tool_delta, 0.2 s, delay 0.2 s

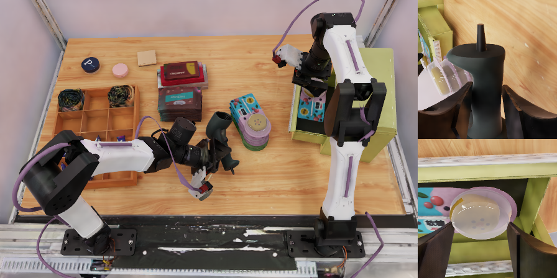R 302 823 638, -9 99 8, 24 -6 97, 62. L 14 862 424, 81 58 1, -58 81 -11, 35. Camera 936, -3 88 48, 100 3 0

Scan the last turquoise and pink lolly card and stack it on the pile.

R532484470504516527488 L500500500500500500465
